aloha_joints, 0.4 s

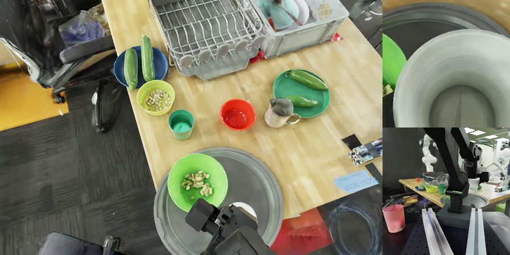R joints -17 54 24 -16 -10 -11, 267 -50 138, 70 -3 -71, -4 -100 0, 65. Camera 164 6 743, 35 24 -91, 56 -83 0
[-0.300, 0.940, 0.418, -0.286, -0.181, -0.188, 0.76]

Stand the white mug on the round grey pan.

[-0.446, 0.929, 0.242, -0.144, -0.275, -0.291, 0.64]
